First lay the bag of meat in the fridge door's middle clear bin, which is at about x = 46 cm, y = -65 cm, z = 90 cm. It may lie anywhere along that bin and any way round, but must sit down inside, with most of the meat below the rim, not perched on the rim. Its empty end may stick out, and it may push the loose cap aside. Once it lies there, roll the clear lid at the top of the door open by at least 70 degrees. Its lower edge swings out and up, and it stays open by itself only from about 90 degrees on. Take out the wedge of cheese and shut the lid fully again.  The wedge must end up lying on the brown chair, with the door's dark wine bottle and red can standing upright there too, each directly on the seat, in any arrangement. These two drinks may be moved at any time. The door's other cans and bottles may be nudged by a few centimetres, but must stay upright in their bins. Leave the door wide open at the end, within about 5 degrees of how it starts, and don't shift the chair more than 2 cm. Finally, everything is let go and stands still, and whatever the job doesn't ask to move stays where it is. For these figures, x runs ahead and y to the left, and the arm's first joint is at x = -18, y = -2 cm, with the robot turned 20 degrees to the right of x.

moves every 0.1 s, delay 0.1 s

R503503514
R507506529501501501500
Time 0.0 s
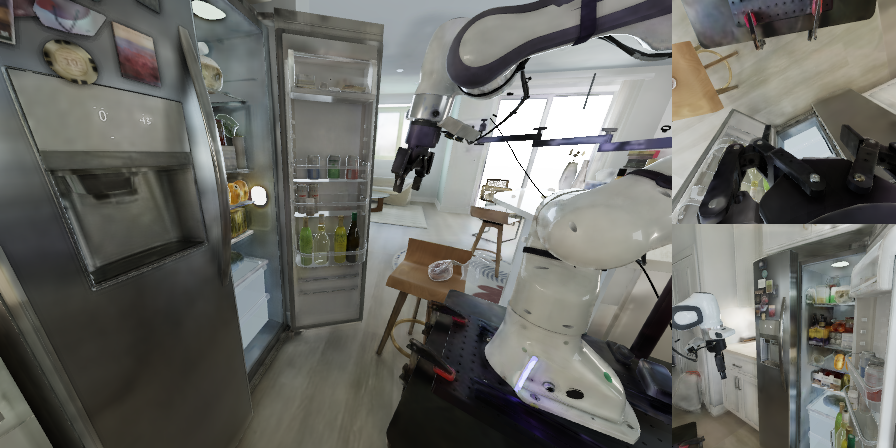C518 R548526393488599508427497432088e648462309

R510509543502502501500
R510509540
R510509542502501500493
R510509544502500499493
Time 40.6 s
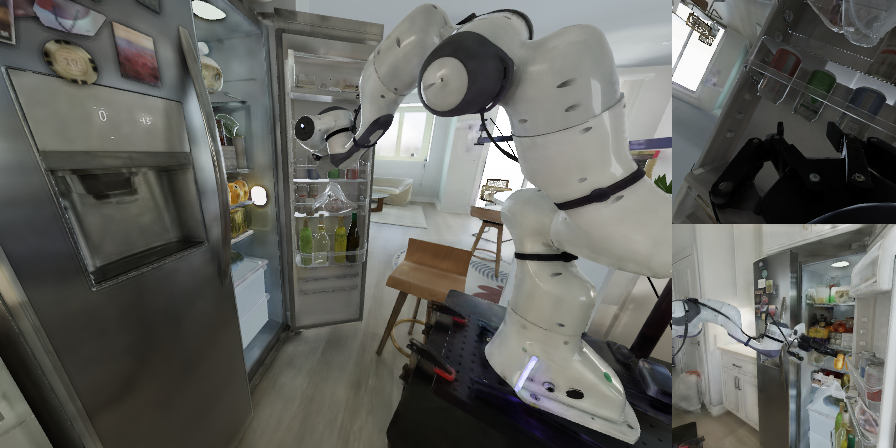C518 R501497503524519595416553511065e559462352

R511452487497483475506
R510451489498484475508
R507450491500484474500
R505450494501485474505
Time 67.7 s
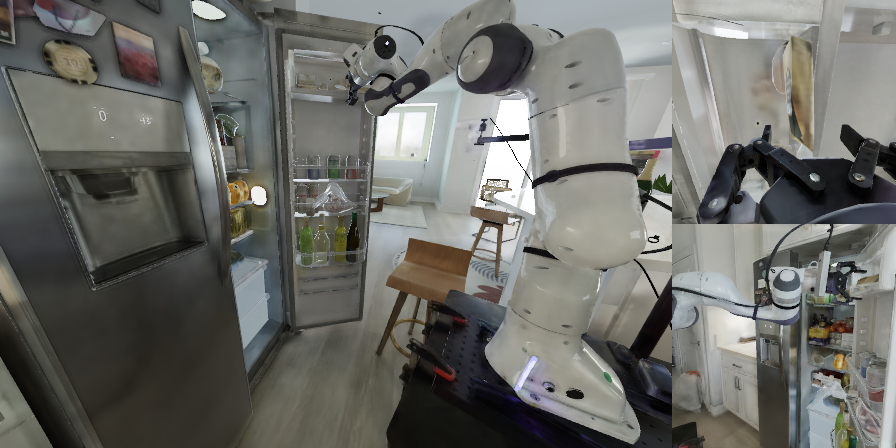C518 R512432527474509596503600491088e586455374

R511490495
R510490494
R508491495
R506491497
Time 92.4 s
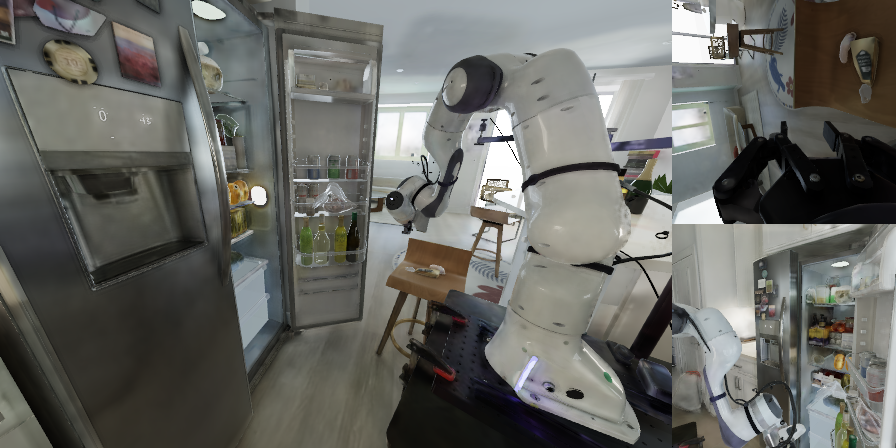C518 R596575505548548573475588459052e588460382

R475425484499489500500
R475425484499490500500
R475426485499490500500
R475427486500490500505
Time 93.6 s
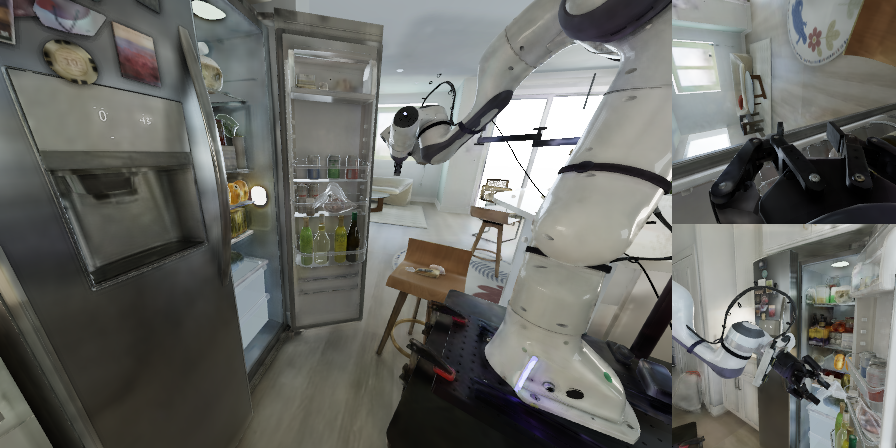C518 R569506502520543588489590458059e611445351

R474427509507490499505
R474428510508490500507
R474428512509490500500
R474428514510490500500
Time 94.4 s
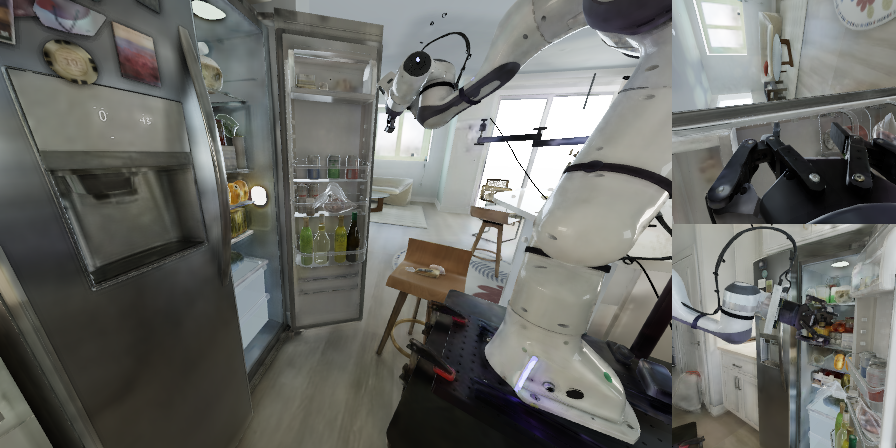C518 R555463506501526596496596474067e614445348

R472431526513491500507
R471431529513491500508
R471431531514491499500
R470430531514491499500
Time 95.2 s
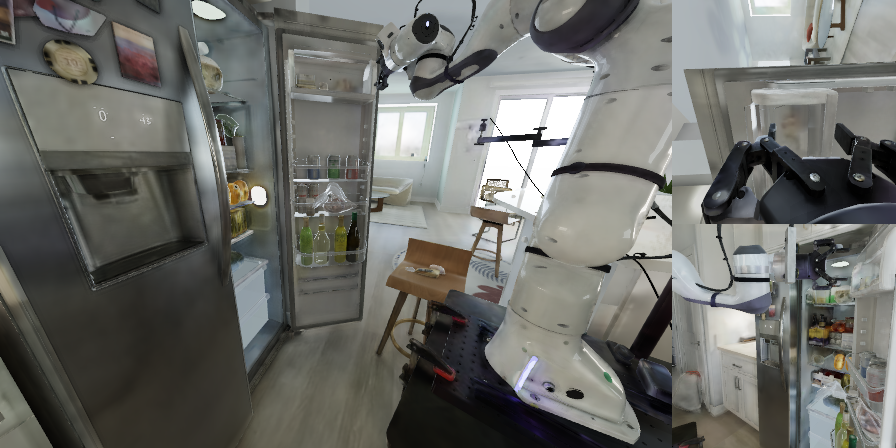C518 R540414514479497598496600502077e604448361

R467430533516491499507
R474454528512494499505
R482478524508497499500
R489496519504499499500
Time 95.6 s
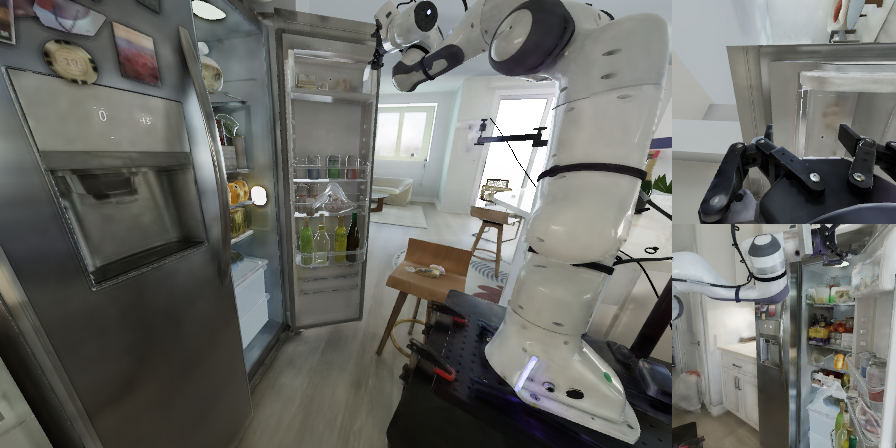C518 R533396519471486595496599514084e597451370

R494501515
R495503512
R496504510
R496505509
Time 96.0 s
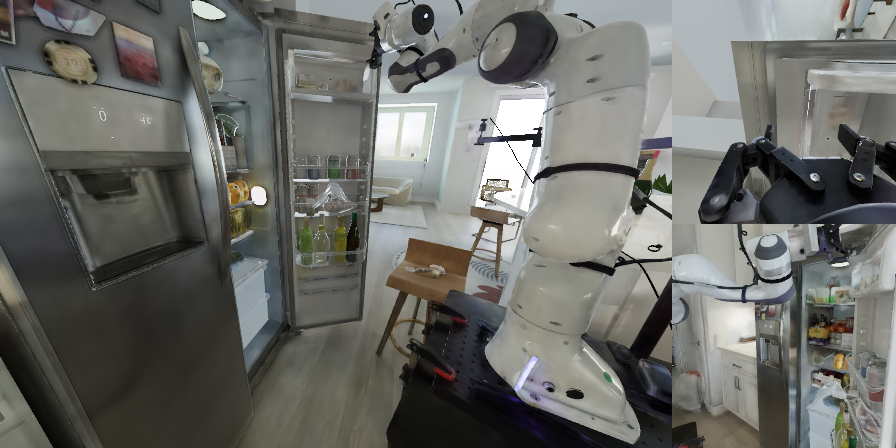C518 R533395521471484594496599516084e595453374

R497505506
R498503503
hold
hold
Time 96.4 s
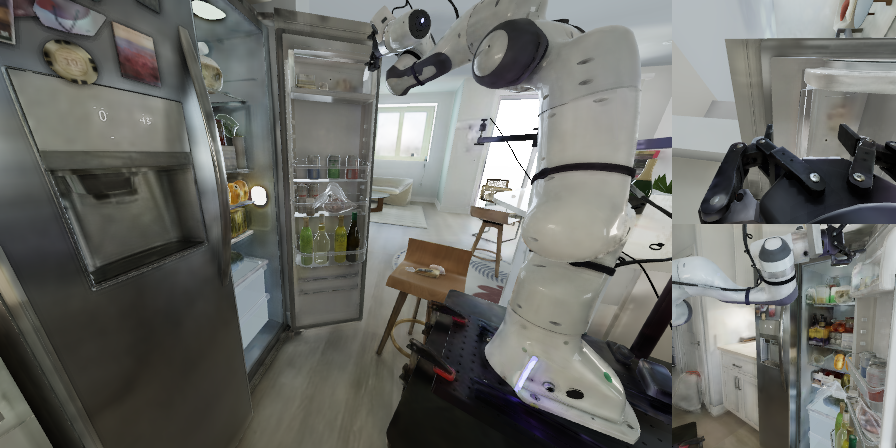C518 R531397523471484594497599516084e594454376

R501499499
hold
hold
hold
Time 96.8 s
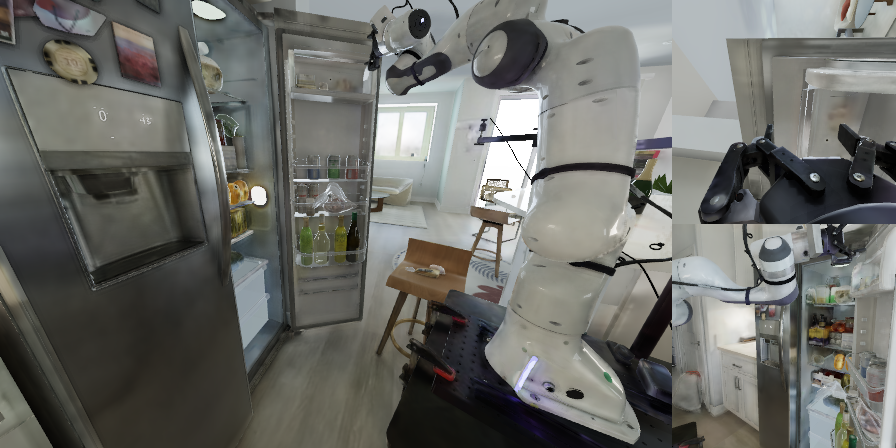C518 R532396523471484594496599516084e594454376

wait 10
R499501507
R497501515
R495502523
R493501529
R493499533
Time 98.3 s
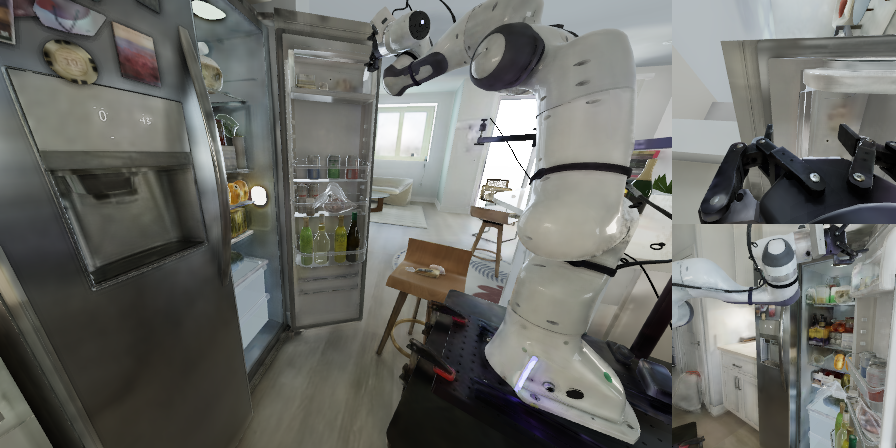C518 R531398527470485594494599514084e594456379

R493497534501502498500
R493496535502502498500
R493494534502501498500
R495494526502501498500
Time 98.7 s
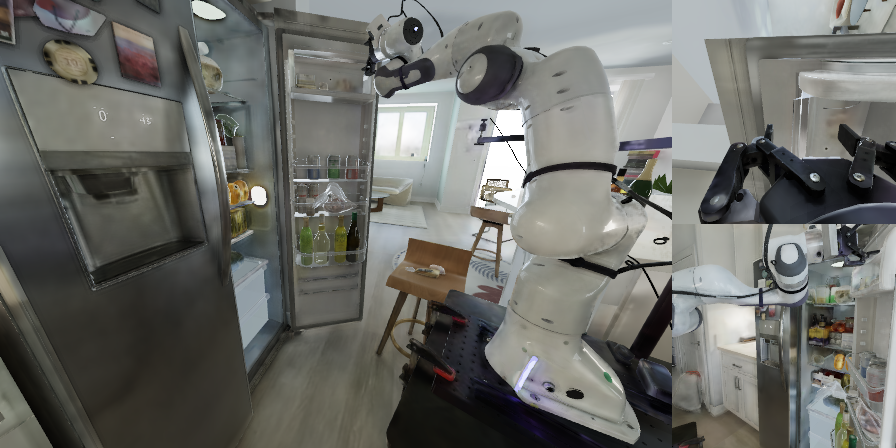C518 R529399534470486594495599513084e592461387

R498494518503501499500
R501494511503502499500
R501494507502502498500
R500494504501501498460
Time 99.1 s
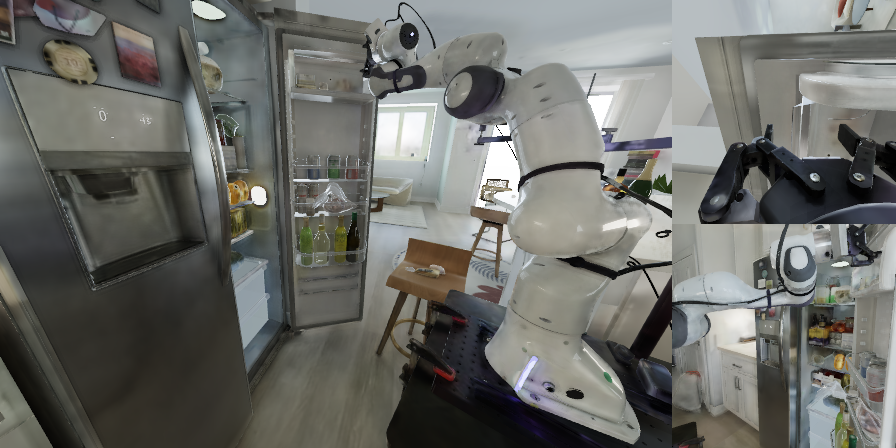C518 R528398538470485594494599514084e590467394

R500496503501501498460
R500496502501501498460
R500498502501501499467
R500499501501500499477
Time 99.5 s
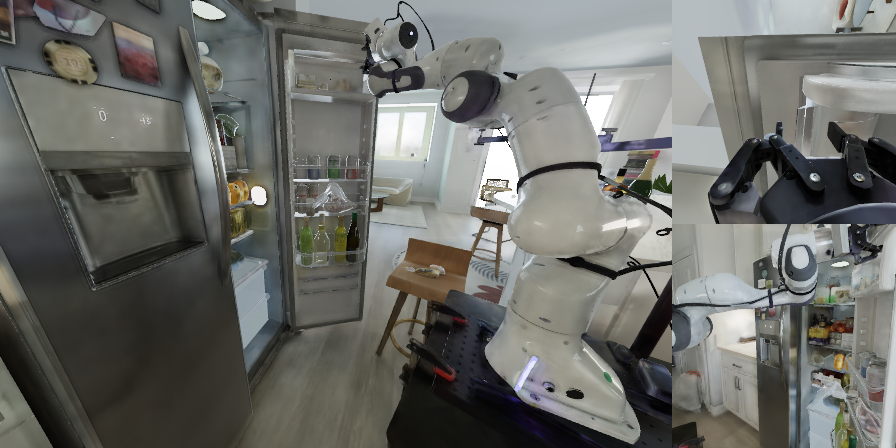C518 R529397539471485594496599515057e589469395

R499499500500500500486
R499500499500500500495
hold
hold
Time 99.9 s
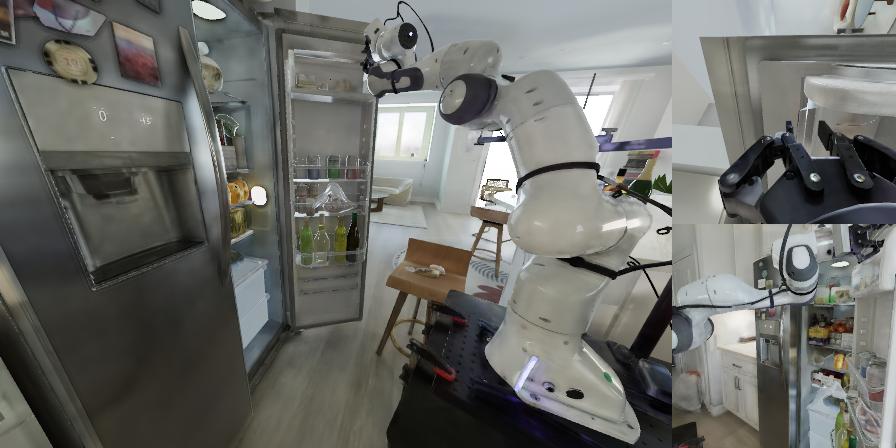C518 R529397540471484594496599515038e589470396

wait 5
R501504498
R501508497
R502511493
R503513490
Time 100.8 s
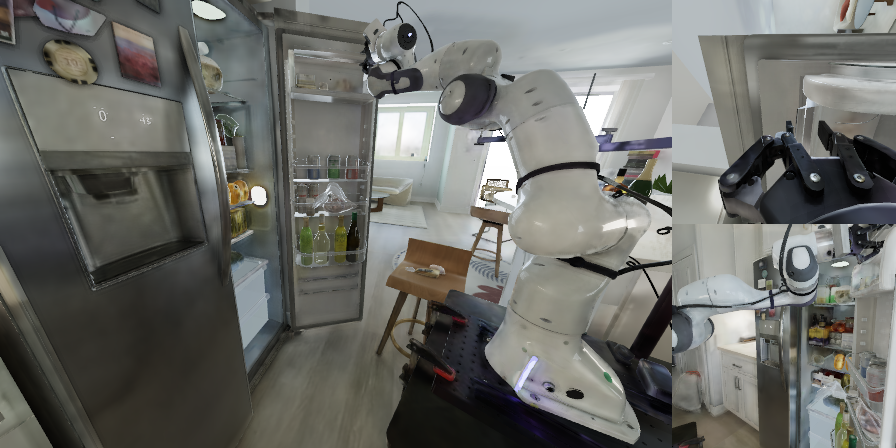C518 R528398540471484594497599516038e588469396

R504515487
R504518485
R505521483
R505524481
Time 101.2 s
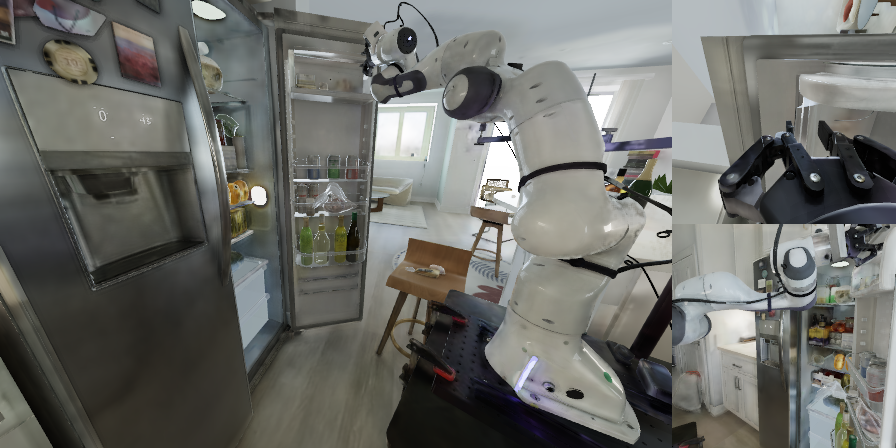C518 R529399537472482594496598518038e589465392

R505528479497499500505
R506531477496498500505
R506530475495498500514
R507529472494499500511
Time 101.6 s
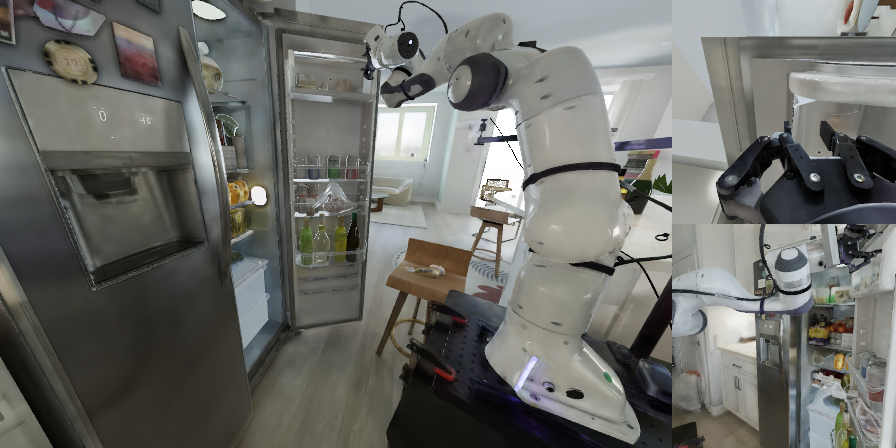C518 R530404532472482594498598518045e589459383

R506528473492499500522e502477458
R504529474491499500514
R500535482490499499525
R498540489489500498516
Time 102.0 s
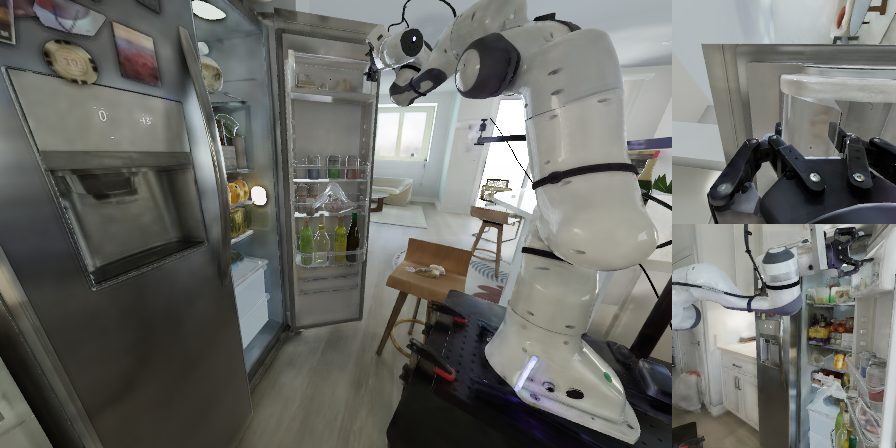C518 R532409527474487596498599513068e588455375

R498543492488501497518
R496544491487501496512
R495544487486502496507
R494544484485502497500
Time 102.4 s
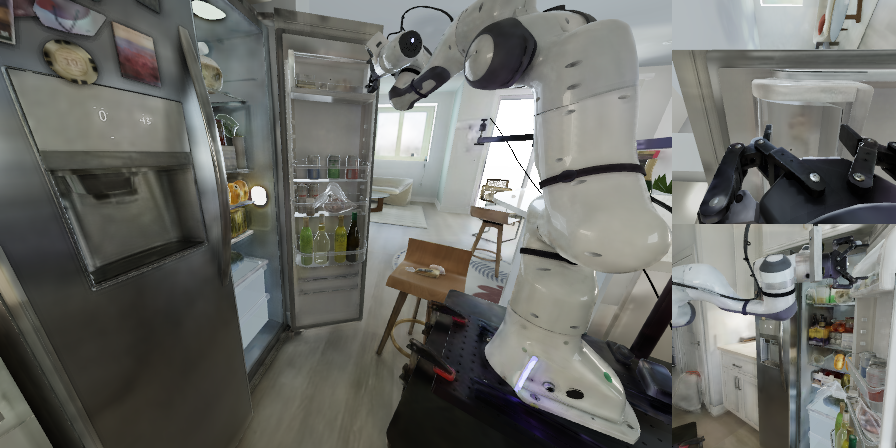C518 R533419528478496597499600504086e589453371

R491547481482502501500
R489550479480502504500
R488550478479502506500
R488545479480502507500
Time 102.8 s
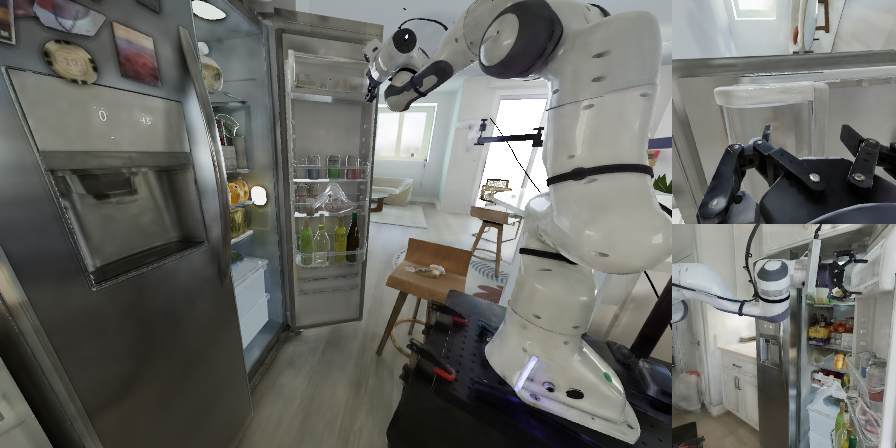C518 R533432526485514598494599485088e592450366

R488539480483501506500
R490526483488500504500
R491522484490499503500
R492519486491499503500
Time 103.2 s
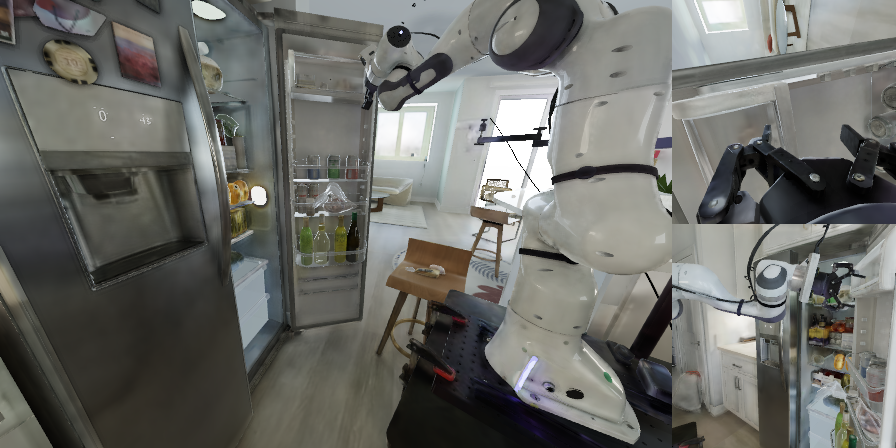C518 R532441523488526596486595472088e594450364

R492518486492499502500
R491515487493498502500
R490514487493498502500
R491513487494498502500
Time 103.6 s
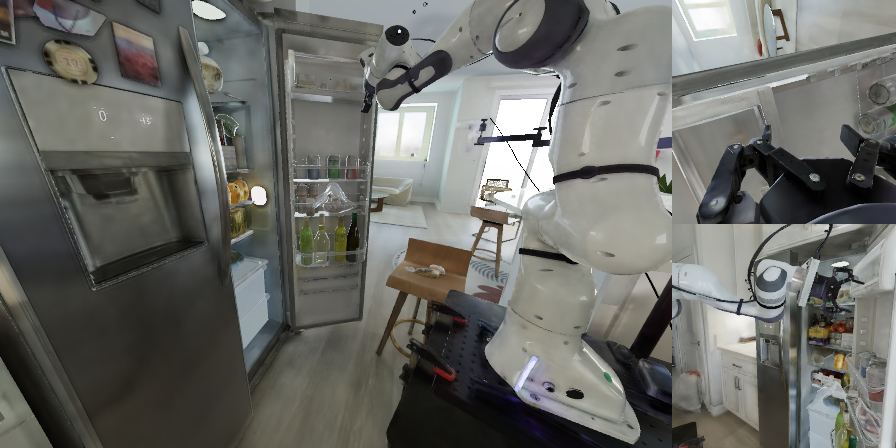C518 R532446523488532594482592466088e594449364

R491512487494498501500
R491512487494498501500
R492508488495498501500
R492505489497497500500
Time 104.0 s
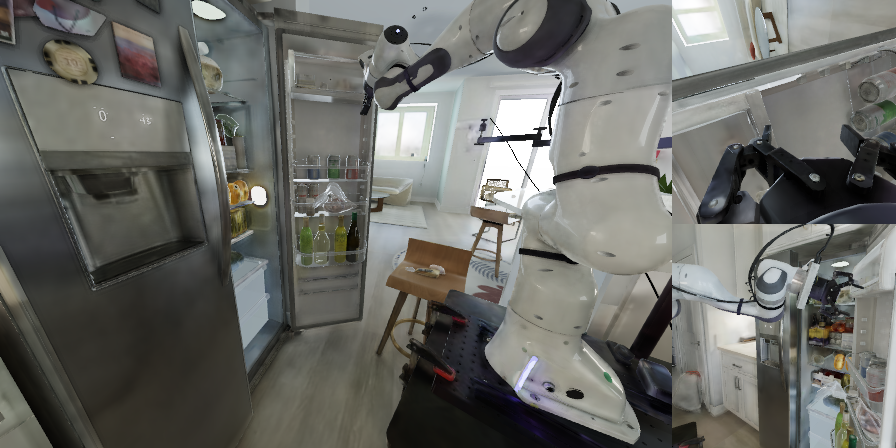C518 R532449522489536593479590463088e594449364

R492503490498497499500
R493502490498497499500
R492502490498497499500
R492502490499497499500
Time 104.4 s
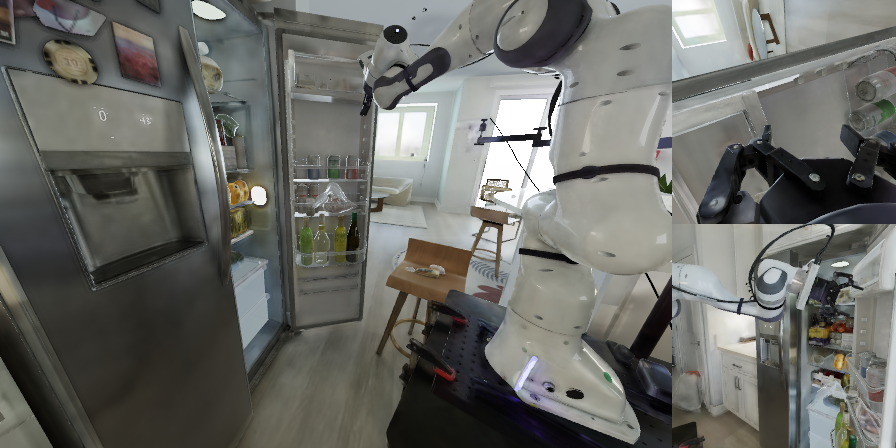C518 R531449521489537592479590462088e594449363

R494502491499497499500
R497502494
R500501497
hold
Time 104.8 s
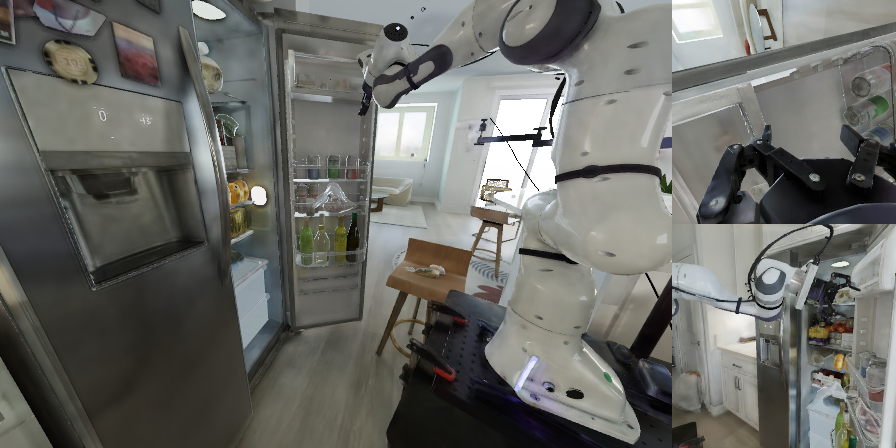C518 R529449519487538592481590460088e595449363

hold
hold
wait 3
R499507502498504506500
R499515502496508513500
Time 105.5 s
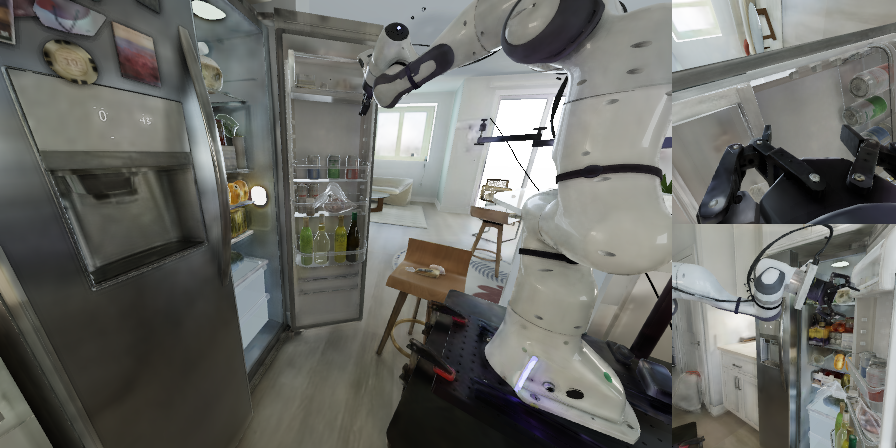C518 R530450519487538591480589460088e596449362

R498522503494512518500
R497526504493513521500
R497526505494514521500
R498526506494515522500
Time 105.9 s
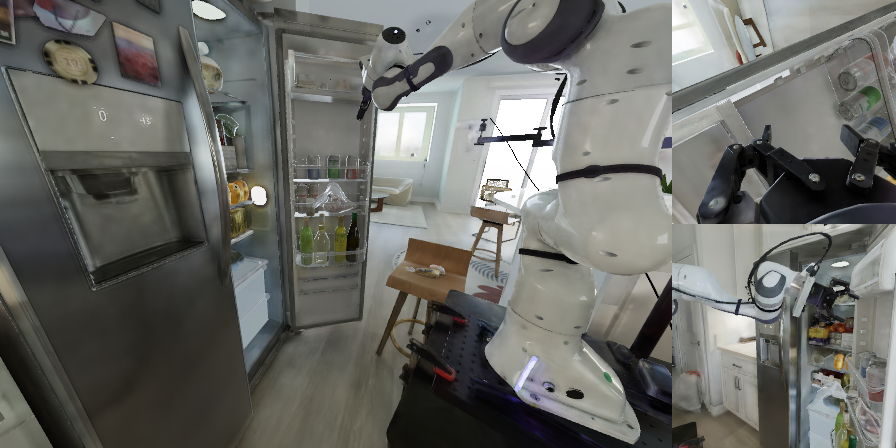C518 R529457518489543590460581456088e595449362

R499526507494516522500
R499526508494516522500
R499525508494516522500
R498526508494516522500
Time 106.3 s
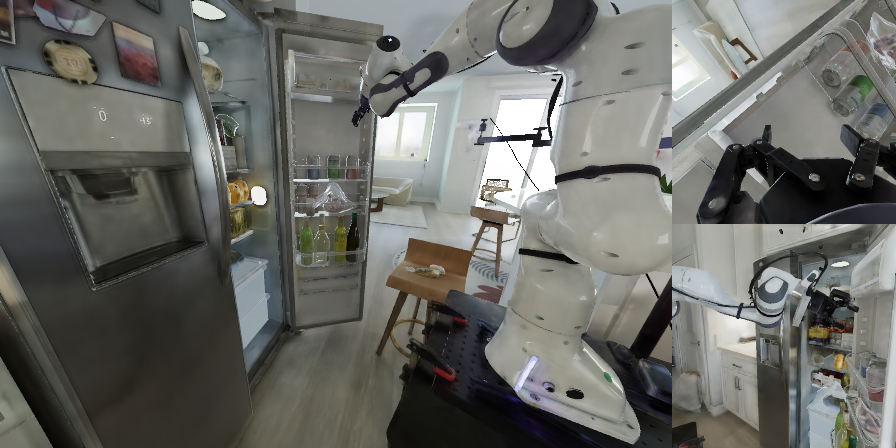C518 R529465519492548587439567458088e593449363

R498526508494516523500
R498526508493516523500
R498526508493515523500
R498526508493515523500
